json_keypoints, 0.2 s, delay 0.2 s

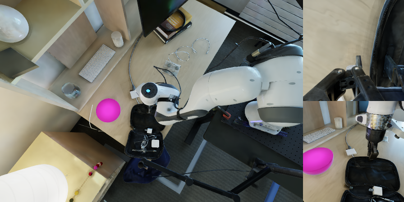R 574 277 34, 0 -2 -100, -46 89 -2, 37. Camera 476 444 967, 11 -20 -97, -86 -52 1
{"arm": {"points": [573.5, 278.9, 153.6, 587.1, 251.2, 34.1, 561.1, 302.0, 33.0]}}

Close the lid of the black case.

{"arm": {"points": [579.1, 280.1, 147.9, 583.5, 271.1, 27.9, 574.0, 288.8, 27.9]}}
